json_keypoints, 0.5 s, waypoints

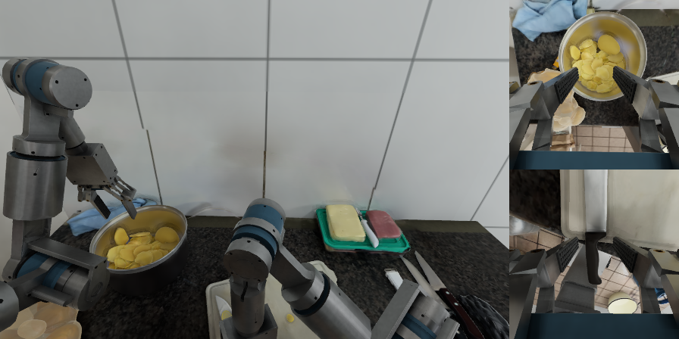R 245 11 41, 1 1 -100, 35 -94 -1, 60. L 529 339 233, 25 0 -97, -1 -100 0, 60. Base. Camera 43 4 640, 87 -2 -50, -2 -100 0
{"right": {"points": [244.2, 10.3, 160.8, 231.0, 48.9, 41.0, 258.7, -26.3, 40.6]}, "left": {"points": [498.8, 339.1, 348.9, 528.8, 298.9, 232.8, 529.8, 378.5, 232.8]}, "base": [0.0, 0.0, 0.000]}

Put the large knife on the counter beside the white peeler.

{"right": {"points": [244.4, 10.2, 153.2, 231.0, 49.7, 33.4, 259.5, -27.2, 33.0]}, "left": {"points": [498.7, 339.1, 349.1, 528.7, 299.0, 233.0, 529.7, 378.4, 233.0]}}
